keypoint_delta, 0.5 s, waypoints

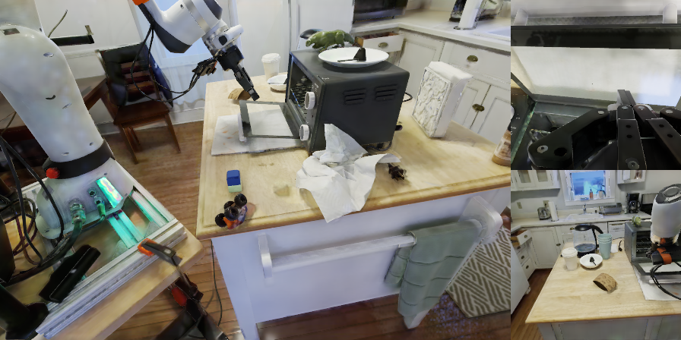R -29 301 804, 48 85 -20, 2 22 98, 0. Camera 404, -6 60 80, 100 9 0

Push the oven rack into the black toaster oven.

R565516467500499498500501507
